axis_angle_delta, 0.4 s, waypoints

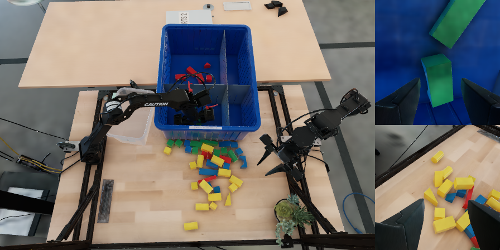R -123 -253 226, -43 70 -57, 79 60 13, 39. L 143 -29 59, -1 -31 -95, 3 -95 31, 40. Camera -334 20 1026, 44 0 -90, -2 -100 -1

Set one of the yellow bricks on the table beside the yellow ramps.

right position: -0.1 0.5 -0.2; rotation: -0.88 0.10 -0.47 3.6; gripper: 4.0
left position: -2.9 4.0 14.7; rotation: -0.22 -0.74 -0.63 11.0; gripper: 4.1
